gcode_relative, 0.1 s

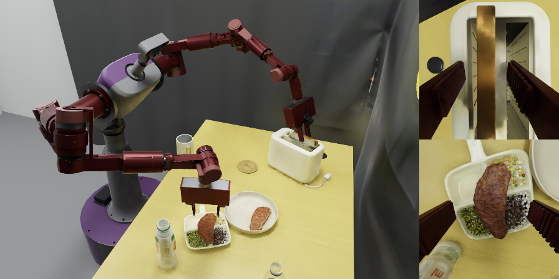R 658 -274 104, -5 12 -99, 94 35 -1, 78. L 886 242 189, 36 -13 -93, -35 -94 0, 43. Base. Camera 1009 -962 949, -36 74 -56, 90 44 0

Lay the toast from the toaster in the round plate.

T1 G91 G1 X0.0 Y0.0 Z0.0 A0.0 B0.0 C0.0 S77.5
T2 G91 G1 X0.0 Y0.0 Z0.0 A0.0 B0.0 C0.0 S36.0
